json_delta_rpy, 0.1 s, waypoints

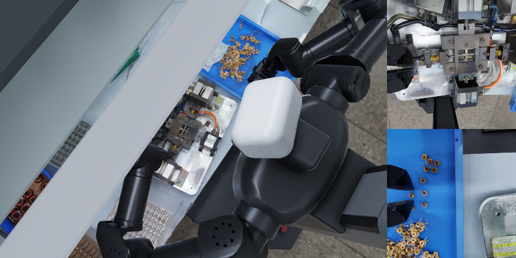R 197 -353 21, 13 2 -99, 99 -2 13, 16. L 316 120 159, -36 -27 -89, -93 -2 38, 0. Camera 137 210 1288, 13 -19 -97, -83 -55 0

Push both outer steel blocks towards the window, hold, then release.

{"right": {"position": {"x": 27.8, "y": 44.4, "z": 84.3}, "rotation": {"roll": 0.8, "pitch": 0.2, "yaw": 0.5}}, "left": {"position": {"x": 0.3, "y": -1.3, "z": -4.2}, "rotation": {"roll": 2.0, "pitch": 0.2, "yaw": -0.5}}}
